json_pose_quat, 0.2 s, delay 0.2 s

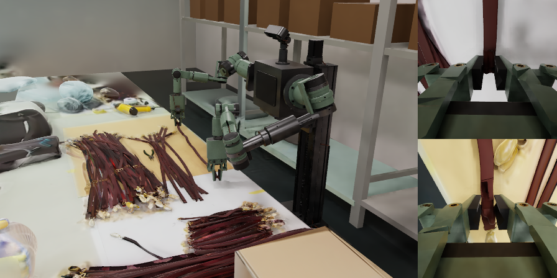R 264 -782 45, 1 2 -100, 97 -22 1, 18. L 314 82 46, 0 0 -100, -99 16 0, 14. Camera 931 1680 864, -32 -88 -34, -94 34 0
{"right": {"position": [0.264, -0.782, 0.045], "rotation": [0.003, -0.782, -0.623, -0.010], "gripper": 0.018}, "left": {"position": [0.314, 0.082, 0.046], "rotation": [0.000, 0.647, -0.762, 0.001], "gripper": 0.014}}

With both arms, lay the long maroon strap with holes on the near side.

{"right": {"position": [0.260, -0.783, 0.037], "rotation": [0.004, -0.784, -0.621, -0.009], "gripper": 0.000}, "left": {"position": [0.313, 0.081, 0.038], "rotation": [0.003, 0.647, -0.763, 0.003], "gripper": 0.000}}
